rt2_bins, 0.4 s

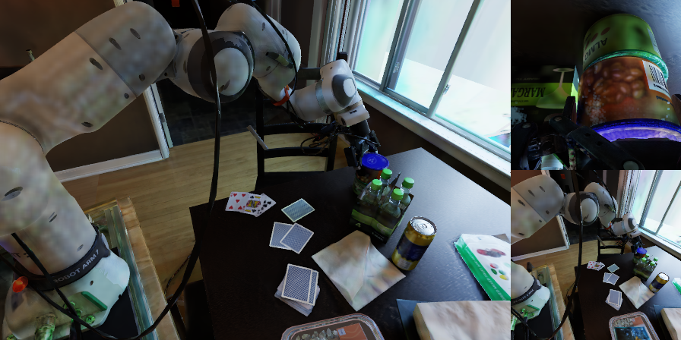R 793 -53 90, 12 -53 -84, 98 22 0, 88. Camera 155 -425 624, 39 67 -63, 85 -53 -3

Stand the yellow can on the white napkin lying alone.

0 122 154 139 129 128 128 0
